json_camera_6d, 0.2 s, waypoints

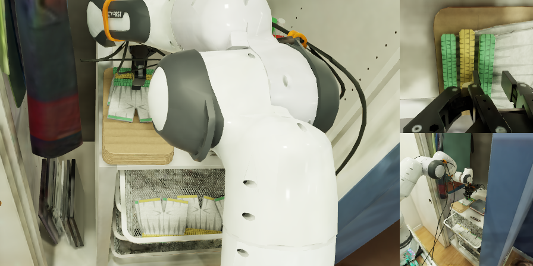R -156 -129 1086, -20 57 80, 10 82 -56, 33. Camera 885, 20 -55 -81
{"arm": {"position": [-0.156, -0.129, 1.086], "rotation": [0.974, 0.030, 0.224, 0.105, 0.820, -0.563], "gripper": 0.033}}

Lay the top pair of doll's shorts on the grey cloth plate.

{"arm": {"position": [-0.158, -0.130, 1.092], "rotation": [0.976, 0.041, 0.215, 0.087, 0.829, -0.553], "gripper": 0.033}}
